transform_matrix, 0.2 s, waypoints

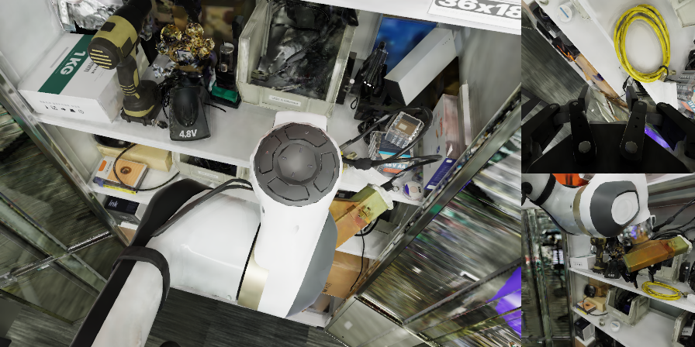R 588 -94 399, 44 -1 -90, 65 -69 32, 52. Camera 272 -87 946, 53 8 -84, 17 -99 1
matrix: 0.625 0.647 0.437 0.588 0.724 -0.690 -0.014 -0.094 0.292 0.325 -0.899 0.399; gripper: 0.052

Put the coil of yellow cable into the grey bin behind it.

matrix: 0.544 0.700 0.463 0.621 0.784 -0.621 0.017 -0.093 0.299 0.354 -0.886 0.396; gripper: 0.053
